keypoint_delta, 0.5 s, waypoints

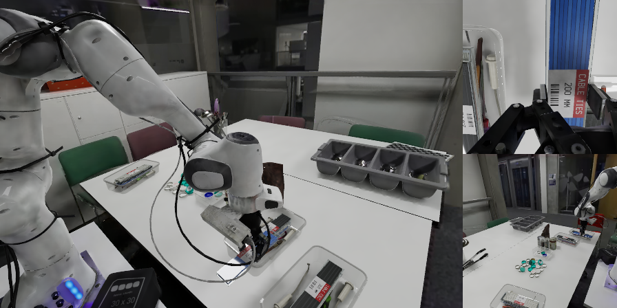R 14 512 456, 1 100 -2, -69 2 73, 48. Camera 627, -3 41 91, 100 7 0

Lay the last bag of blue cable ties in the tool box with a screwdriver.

R622514441470501531525499474
